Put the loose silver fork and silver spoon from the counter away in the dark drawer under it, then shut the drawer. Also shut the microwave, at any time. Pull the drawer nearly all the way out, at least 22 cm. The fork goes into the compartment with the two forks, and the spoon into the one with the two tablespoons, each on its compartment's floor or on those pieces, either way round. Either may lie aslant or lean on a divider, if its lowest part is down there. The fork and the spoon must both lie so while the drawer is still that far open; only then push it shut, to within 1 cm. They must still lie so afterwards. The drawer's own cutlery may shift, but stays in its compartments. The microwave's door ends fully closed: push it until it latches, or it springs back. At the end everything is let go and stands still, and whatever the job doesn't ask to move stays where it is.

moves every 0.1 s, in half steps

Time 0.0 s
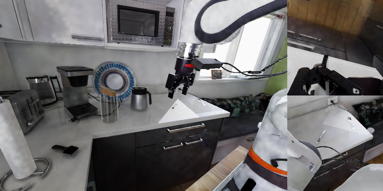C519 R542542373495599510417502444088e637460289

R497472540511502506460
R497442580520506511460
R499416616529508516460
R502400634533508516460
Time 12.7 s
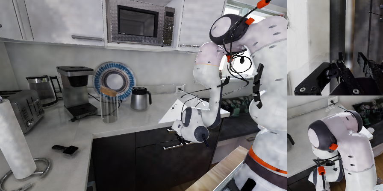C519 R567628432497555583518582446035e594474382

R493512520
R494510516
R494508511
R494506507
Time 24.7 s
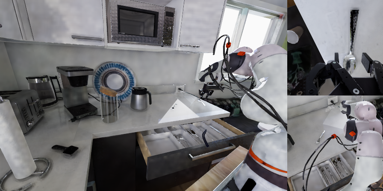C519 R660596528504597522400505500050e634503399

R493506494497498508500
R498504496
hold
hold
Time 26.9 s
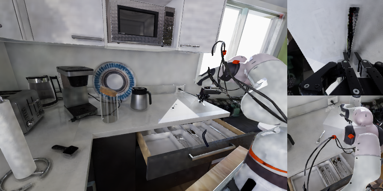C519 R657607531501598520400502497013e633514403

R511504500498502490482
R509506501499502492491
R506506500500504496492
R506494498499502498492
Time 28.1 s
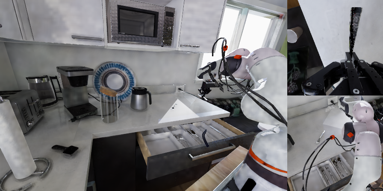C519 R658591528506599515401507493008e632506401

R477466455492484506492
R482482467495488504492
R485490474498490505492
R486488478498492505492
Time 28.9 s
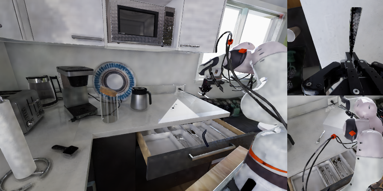C519 R656585524503599514401505487008e632499398

R493518488
R495522493
R497516499
R501506502
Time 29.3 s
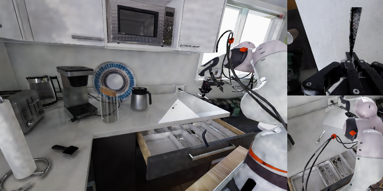C519 R655588522502599512401504486008e632498398

R502500506
R502498506
R502498506
R502498506
R502498506
R500498506
R500500504
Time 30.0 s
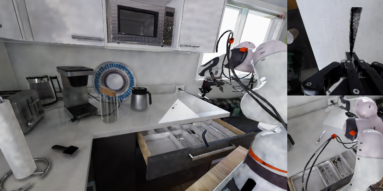C519 R655587523502599513401504486008e632498398

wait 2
R499504503
R489504474498498501492
R477506447
R466506419496496500492
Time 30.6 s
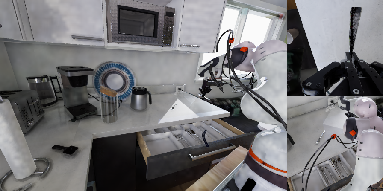C519 R654589521502599513401504486008e632496397

R468500418
R465492402496496500492
R463488392496496502492
R459490378496496502492
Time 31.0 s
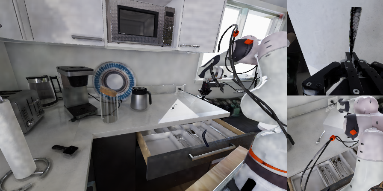C519 R650590513502599511401504484008e631487393

R464490394
R462490388498496501492
R460490384498494501492
R455492378498494501492
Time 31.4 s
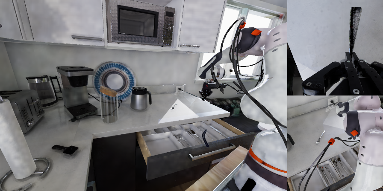C519 R646591501502600510402504482008e629478386

R464490394
R463490392498494501492
R462490388498494501492
R458490381498494501492
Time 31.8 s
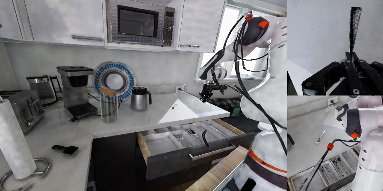C519 R641591489502600508402503480008e627470380

R466490399498494501492
R465488396500494500492
R464488394500492500492
R462490384501492502492
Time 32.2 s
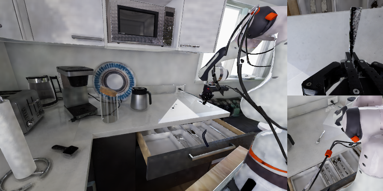C519 R636591478501600506403503478008e625464373

R469490400501494502492
R469490396500494500492
R468490392500494500492
R463490386500492500492
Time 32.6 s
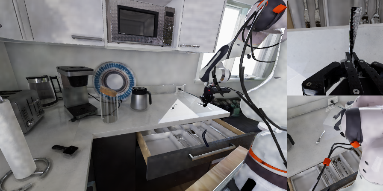C519 R632592467500600505403501476008e622460366

R470488402500494500492
R471488400501494497492
R469488396501494497492
R465490387502492499492
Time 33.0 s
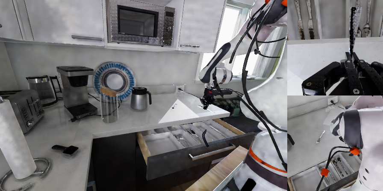C519 R627592455500600504404501473008e619456360

R472490403502494499492
R473488401502494499492
R473490399501494497492
R469492390501492497492
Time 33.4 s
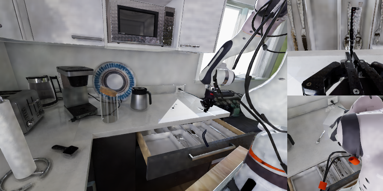C519 R622593444499600502404500471008e616452352

R474490407501494497492
R475506409501494497492
R475520409501494497492
R474534407498494496492
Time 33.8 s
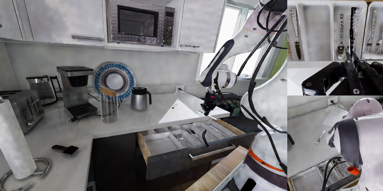C519 R618595433499600500405499469008e613451347

R479556424498494496492
R487570445498496496492
R493572464498498496492
R497586477496500495492
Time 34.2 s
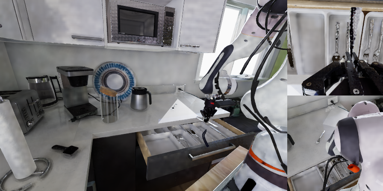C519 R616604426500600499406500467008e614452351

R499596487494500496492
R501592493494502496492
R498594505499502498492
R493596518504500500492
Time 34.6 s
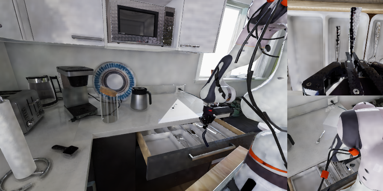C519 R616617425501600497406500467008e618457363

R491580519507500501492
R487582525512500503492
R484582535518500506492
R486564528515500505492
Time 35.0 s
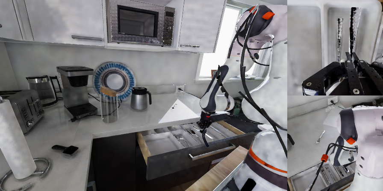C519 R615628430499600503406500467008e620465375

R488572518515500505492
R490580513515500505492
R492572506512500503492
R491562499507500501492
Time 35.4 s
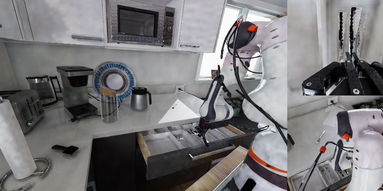C519 R614639432497599510405501467008e620474385

R490542498
R491522499
R492508501
R493498499
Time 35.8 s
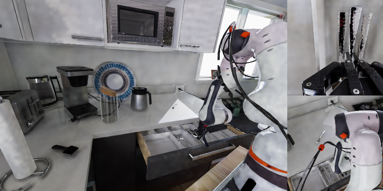C519 R614644432498599510406501467008e619479389

R495496498503500501516
R495496493503500501516
R495482493501500502515
R494468492501500502507
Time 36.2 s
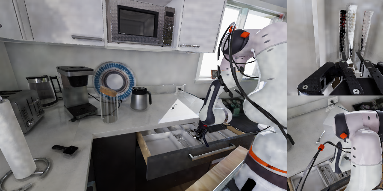C519 R614644433497599511406501467024e619479389

R495424489500500500526
R497378488500500500526
R499342483498500501524
R503320475497500499514
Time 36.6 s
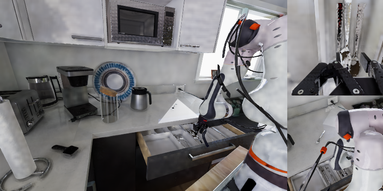C519 R612632436496599512405500468047e621471381

R511358469497500497505
R515360463
R509364464496496495500
R495368487497504497500
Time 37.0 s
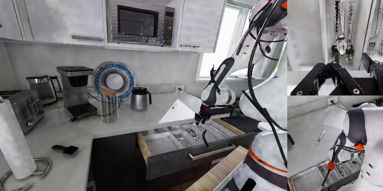C519 R611612436494599513405499470049e622458363

R488372507496510495500
R478406525495520493500
R466436543495526493500
R467464544494528496500
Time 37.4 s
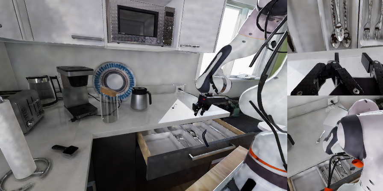C519 R607598442498599513402500480049e616453353

R464484554495530498500
R462496564494532500500
R459504574494534500500
R455508580494534500500
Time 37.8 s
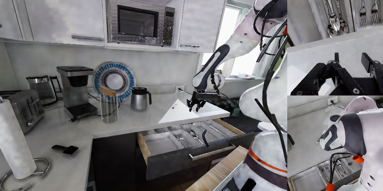C519 R601595452500599513400501496049e617454358

R452510583494534500500
R452510583494534500500
R453510585494534500500
R454508587493534499500
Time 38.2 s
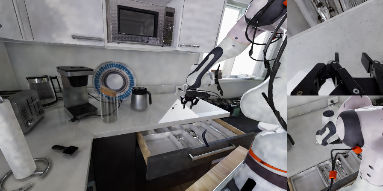C519 R593596464501599512401499514049e617459367

R456508586493534499500e479546569
R454508587493534499500e475548569
R454508587495534498500
R454508580493532499500
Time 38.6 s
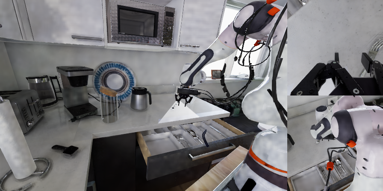C519 R586596477503599511405499531049e614465375

R467508560495524498500
R472510553496522500500
R480508545495518498500
R482506540495518498500
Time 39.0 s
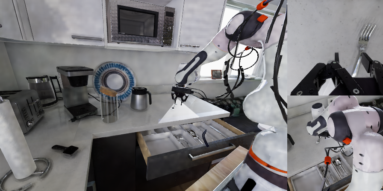C519 R582596485503599510409499542049e612470381

R482504536495514498500
R484504529495512498500
R486504523495510498500
R488504518495508498500
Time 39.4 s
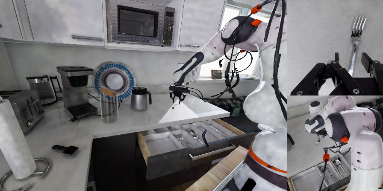C519 R579596490504600509412499547049e611473384

R490504517497508497500
R489504515497508497500
R490504513495508498500
R494504507495504498500
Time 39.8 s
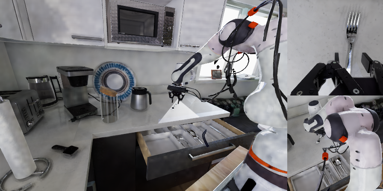C519 R578596492504600509414499550049e610475386

R497502503
hold
hold
R500502496
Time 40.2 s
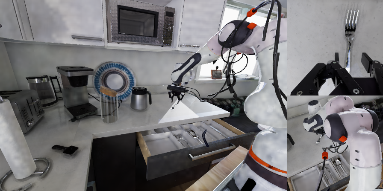C519 R578597493504600509414499551049e610476387

R500502494
R498502496
hold
hold
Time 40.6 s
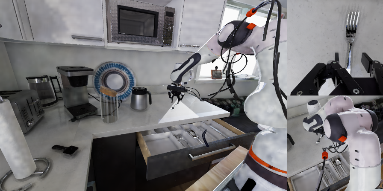C519 R578597493505600507414501551049e609476387

hold
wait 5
R497524508
R494548518500498500500
R494560522
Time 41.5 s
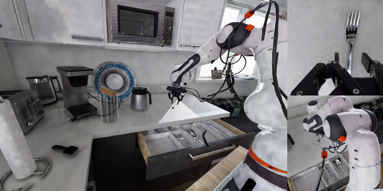C519 R578600493505600506414502551049e609478389

R495562524502496499500
R497550523
R497536519504496500500
R496520517505498502500
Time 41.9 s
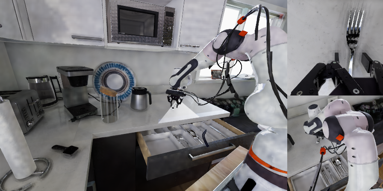C519 R577607494505600505413502550049e608483392

R497510514507498501500
R499504513506498500460
R499504509504498500460
R499506509504498500460
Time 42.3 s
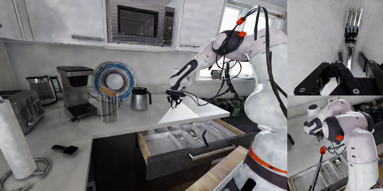C519 R577608495505600506413501550032e608484393

R502508506504498500463
R503508503504498498473
R503510503502498499483
R503510501502500499491
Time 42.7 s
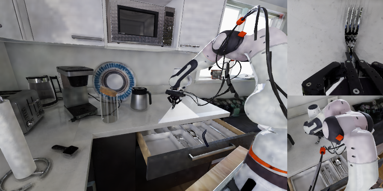C519 R577607495505600506413501550008e608484393

R503510501502500499491
R502498499503500501491
R503486497
R502462495
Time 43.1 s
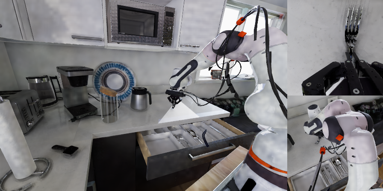C519 R577607496505600507413501549008e608483392

R502438495
R501406478496484502491
R503380460492468501491
R503396455492470501491
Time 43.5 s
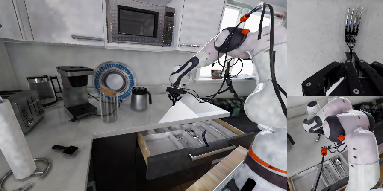C519 R577599496506600508410502543009e609481390

R504422457493478503491
R501454461493488503491
R497474462493492503491
R495480467493494505491
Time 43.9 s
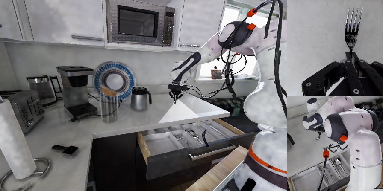C519 R578595494506600507408503538008e610477387

R494478470493496505491
R497476477495496504491
R500478485
R501486491
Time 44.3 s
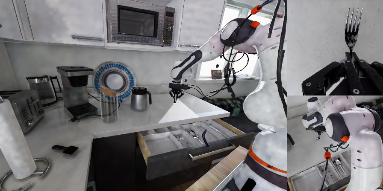C519 R577592492504600505407502536008e611475386

R500496496
hold
R499506503
R500506504
